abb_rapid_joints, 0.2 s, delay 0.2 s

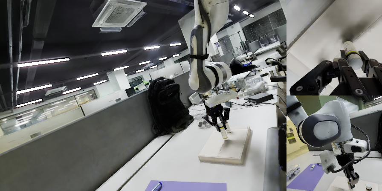R joints -32 16 4 -145 1 161 14, 407 -216 92, 1 1 -100, 71 71 1, 24. Camera 128 487 425, 70 -71 -5, -67 -64 -39
MoveAbsJ [-32.0,16.3,4.0,-144.9,1.4,160.9,14.5], vmax, fine, tool0;
g_MoveTo 23.7;

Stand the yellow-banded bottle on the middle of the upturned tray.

MoveAbsJ [-30.2,18.3,2.8,-143.7,0.1,161.4,17.0], vmax, fine, tool0;
g_MoveTo 0.3;
